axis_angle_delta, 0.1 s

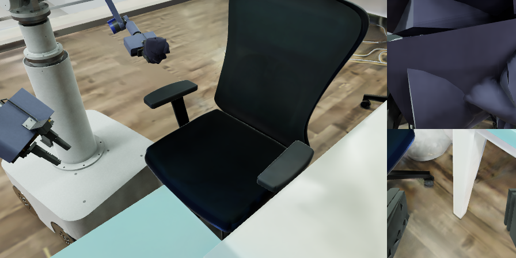R 374 -299 875, 63 34 -70, 48 -88 1, 41. L 21 370 728, 89 -36 -29, -38 -93 0, 35. Camera 906 -510 1353, -46 62 -64, 80 60 0

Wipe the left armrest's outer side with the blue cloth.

right position: 0.0 0.0 0.0; gripper: 4.1
left position: 0.2 -0.1 -1.3; rotation: -0.05 -1.00 0.00 0.4; gripper: 2.4
